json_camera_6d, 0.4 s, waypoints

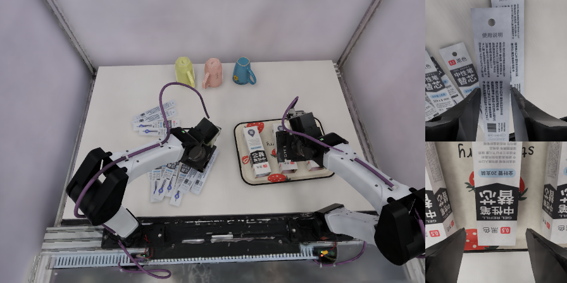R 271 47 894, -2 -2 100, 100 -8 2, 72. L -55 85 906, 13 19 97, 88 42 -21, 34. Camera 907, -1 -46 -89
{"right": {"position": [0.271, 0.047, 0.894], "rotation": [-0.077, -0.997, -0.023, 0.997, -0.077, 0.017], "gripper": 0.072}, "left": {"position": [-0.055, 0.085, 0.906], "rotation": [0.453, -0.884, 0.115, 0.881, 0.425, -0.207], "gripper": 0.034}}

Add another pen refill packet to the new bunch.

{"right": {"position": [0.270, 0.047, 0.894], "rotation": [-0.077, -0.997, -0.023, 0.997, -0.078, 0.018], "gripper": 0.073}, "left": {"position": [-0.027, 0.078, 0.923], "rotation": [0.384, -0.918, 0.098, 0.912, 0.360, -0.194], "gripper": 0.029}}
